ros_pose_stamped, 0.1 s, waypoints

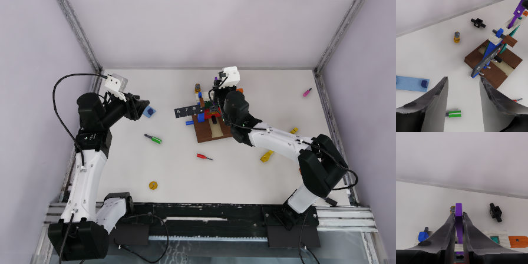R 419 -29 292, 97 22 4, 22 -97 -1, 8. L 319 232 319, 82 -55 -15, -54 -84 11, 36. Camera -185 27 990, 49 1 -87, 1 -100 -1
right_pose: {position: {x: 0.4194, y: -0.0288, z: 0.2916}, orientation: {x: -0.688, y: -0.073, z: -0.717, w: 0.084}}
right_gripper: {position: 0.0079}
left_pose: {position: {x: 0.3187, y: 0.2315, z: 0.3190}, orientation: {x: 0.736, y: -0.178, z: 0.614, w: 0.223}}
left_gripper: {position: 0.0355}

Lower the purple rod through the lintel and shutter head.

right_pose: {position: {x: 0.4222, y: -0.0269, z: 0.2771}, orientation: {x: -0.692, y: -0.076, z: -0.713, w: 0.082}}
right_gripper: {position: 0.0000}
left_pose: {position: {x: 0.3189, y: 0.2315, z: 0.3187}, orientation: {x: 0.736, y: -0.175, z: 0.615, w: 0.224}}
left_gripper: {position: 0.0352}
